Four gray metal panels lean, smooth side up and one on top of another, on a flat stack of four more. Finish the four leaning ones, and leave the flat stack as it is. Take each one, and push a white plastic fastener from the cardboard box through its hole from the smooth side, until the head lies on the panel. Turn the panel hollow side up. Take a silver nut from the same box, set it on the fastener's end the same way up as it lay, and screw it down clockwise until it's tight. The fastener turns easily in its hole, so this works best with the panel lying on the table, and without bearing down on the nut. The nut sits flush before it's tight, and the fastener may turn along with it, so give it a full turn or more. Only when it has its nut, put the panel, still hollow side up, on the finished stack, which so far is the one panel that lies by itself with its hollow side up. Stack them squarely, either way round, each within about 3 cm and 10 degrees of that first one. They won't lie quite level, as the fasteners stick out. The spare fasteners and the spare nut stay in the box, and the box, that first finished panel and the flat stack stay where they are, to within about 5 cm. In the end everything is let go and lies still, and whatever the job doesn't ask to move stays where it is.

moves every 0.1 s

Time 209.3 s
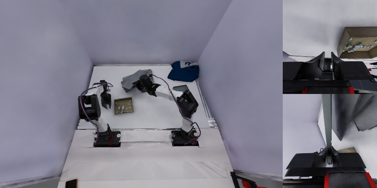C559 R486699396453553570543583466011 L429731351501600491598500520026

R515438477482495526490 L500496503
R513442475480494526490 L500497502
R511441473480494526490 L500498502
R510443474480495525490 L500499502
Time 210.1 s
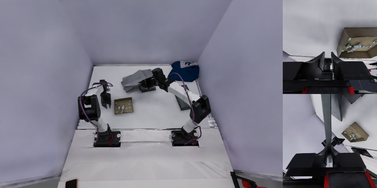C559 R498683384435561544520571432011 L429730352501600493598500520026

R512463469475494520490
R513466467473494519490
R513468465472493518490
R512473466473493516490 L512492502500500497500
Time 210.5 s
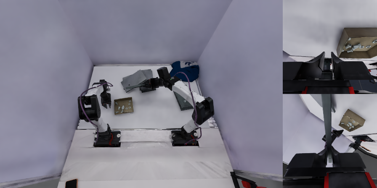C559 R504681377429565527515551416011 L429730352501600493598500521026

R509469470478494516490 L525483504499501495500
R507467474483494516490 L534477506499502493500
R507468475485494516490 L543475504498503491492
R507473475485494515490 L547477500496503490492
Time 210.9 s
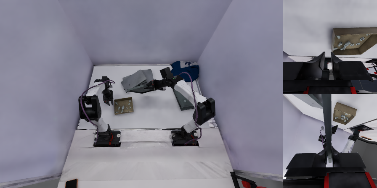C559 R508681372425565513513534407011 L436723357505600497598496519021

R508477476484494514490 L546479498495503490494
R508483474482494514490 L547480498494503490494
R509487473481494513490 L548483498493503490494
R509489473480495513490 L547486498492502490500
